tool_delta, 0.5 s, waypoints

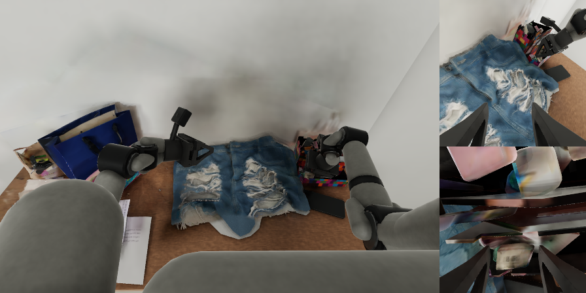R 337 636 498, -9 95 30, 96 16 -22, 46. L -41 447 437, 78 41 46, 60 -31 -74, 41. Base. Camera 687, 0 71 70, 100 0 0

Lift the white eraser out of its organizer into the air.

R497503507500500501501 L500500500500500500501 B500500500
